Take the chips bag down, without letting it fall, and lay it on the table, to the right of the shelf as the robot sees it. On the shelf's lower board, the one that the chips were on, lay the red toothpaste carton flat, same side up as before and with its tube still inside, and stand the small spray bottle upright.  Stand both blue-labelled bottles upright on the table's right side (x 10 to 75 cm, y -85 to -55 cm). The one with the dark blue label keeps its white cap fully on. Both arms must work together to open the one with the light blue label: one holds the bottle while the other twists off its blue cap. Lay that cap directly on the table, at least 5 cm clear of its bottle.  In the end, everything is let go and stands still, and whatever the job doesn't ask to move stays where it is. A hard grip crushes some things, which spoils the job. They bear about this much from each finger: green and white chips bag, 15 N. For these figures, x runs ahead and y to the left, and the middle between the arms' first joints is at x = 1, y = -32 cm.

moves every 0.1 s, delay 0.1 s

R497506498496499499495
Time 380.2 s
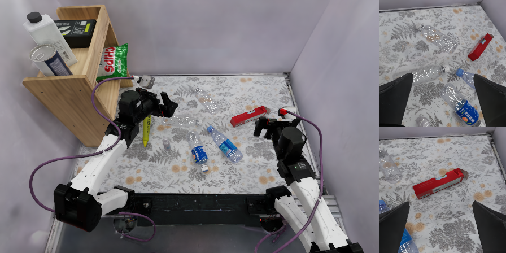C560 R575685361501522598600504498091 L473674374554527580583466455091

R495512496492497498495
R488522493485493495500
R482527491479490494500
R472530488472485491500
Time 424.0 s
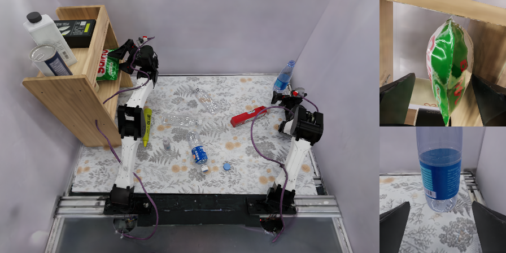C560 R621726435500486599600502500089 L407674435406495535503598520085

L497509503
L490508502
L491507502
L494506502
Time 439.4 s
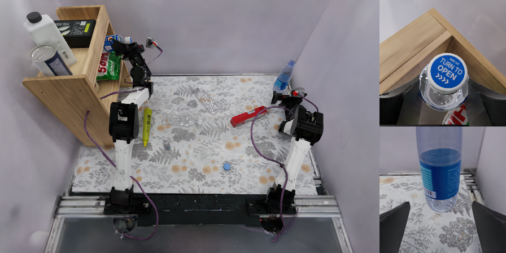C560 R621726435500486599600502500089 L415649437452439563509568573053

L471500495507500494490
L472501495508500492490
L472502496509499491490
L473503497510499490490
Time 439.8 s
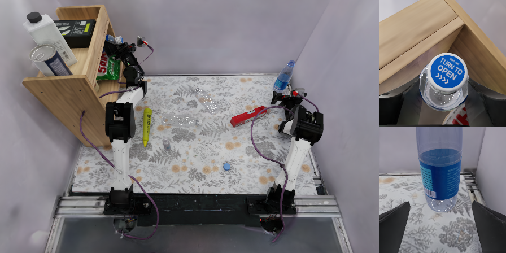C560 R621726435500486599600502500089 L406648436449437559512562577053

L473508498509498488490
L475515500507497487490
L476517501505497487490
L480516502504497489490
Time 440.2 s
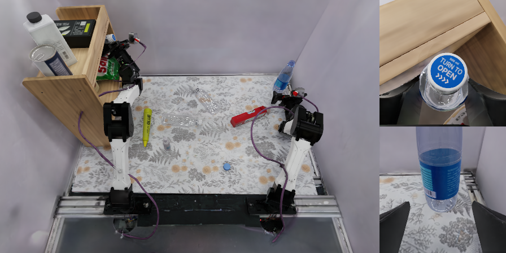C560 R621726435500486599600502500089 L399645434443435551517552584053

L483515502503497490490
L486514502501497492490
L489515503499497494490
L492516504497498496490
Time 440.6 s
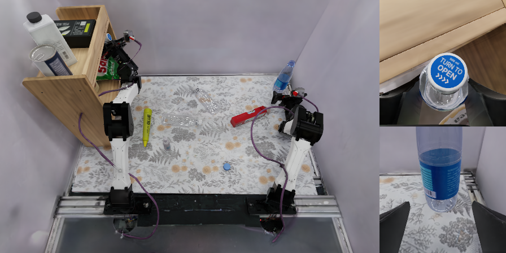C560 R621726435500486599600502500089 L396645434439436546519544588053

L493515505497498497490
L495515504496497497490
L496515504496497497490
L500515504496497497490
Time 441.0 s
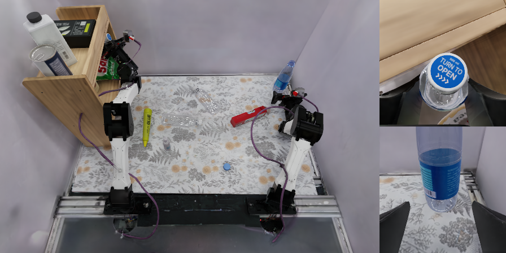C560 R621726435500486599600502500089 L396645434438436546520543588053

L504515504496497497490
L508515505496497497490
L512515505496497497490
L512515505495497498490
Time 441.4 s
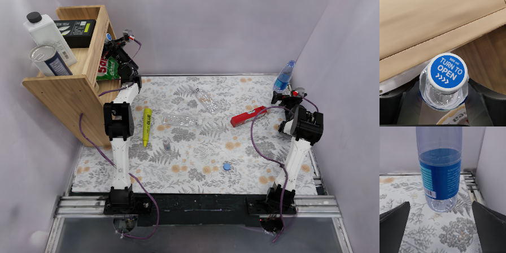C560 R621726435500486599600502500089 L396645434437436545520542588053

L515514505495497498490
L514514505495498499490
L511513504496497499490
L506513504495497499490
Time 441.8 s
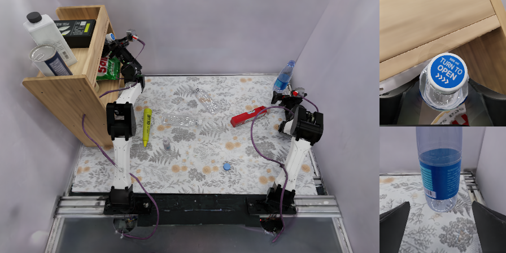C560 R621726435500486599600502500089 L400646434437437545521542588053

L503514504495497499490
L501514504495497499490
L501513504495497499490
L501513504495497499490
L502513504495497499490
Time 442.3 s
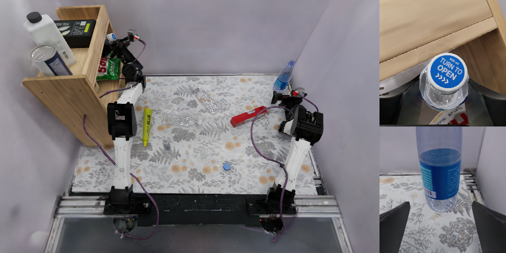C560 R621726435500486599600502500089 L400646434437437544520542589053

L502512504495498499490
L502509503496499500490
L501505502
L501505502
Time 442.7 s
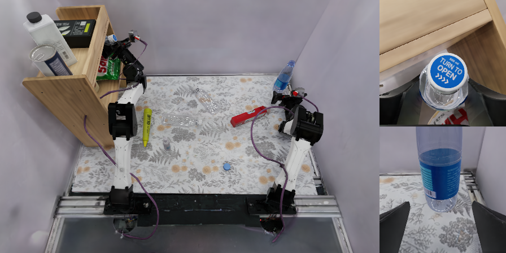C560 R621726435500486599600502500089 L401648435436438545519544588053

L500505502
L500504502
L500504502
L500504502
L500504502
L500503501
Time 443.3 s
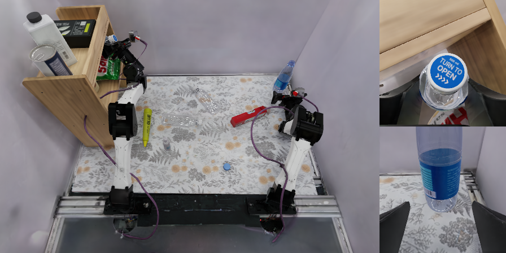C560 R621726435500486599600502500089 L401648435436438545518545587053

L500502501
hold
hold
hold
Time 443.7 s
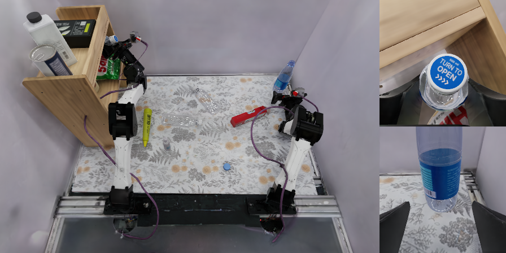C560 R621726435500486599600502500089 L401649435437438546518547587053

L497500500
L495500500501501498490
L489500500501501497490
L484500500501501497490
L481500500501501496490
L477499499502501495490
L474500498501500495490
